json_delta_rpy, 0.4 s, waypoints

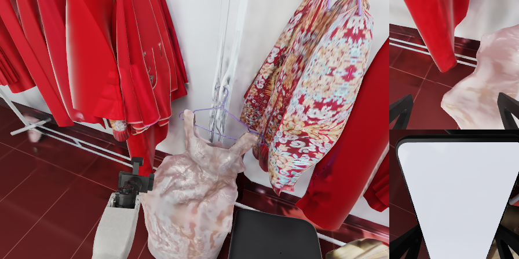R 190 -558 504, 3 -19 -98, 97 24 -2, 75. L 600 284 747, 79 6 -62, -3 -99 -14, 89. Base. Camera 158 60 1476, 71 -1 -71, 0 -100 2

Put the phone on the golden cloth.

{"right": {"position": {"x": 21.1, "y": -58.8, "z": 1.1}, "rotation": {"roll": -0.9, "pitch": 0.0, "yaw": -1.8}, "grip": 0.69}, "base": {"forward": -0.2, "left": 0.1, "turn_left": 0.0}}
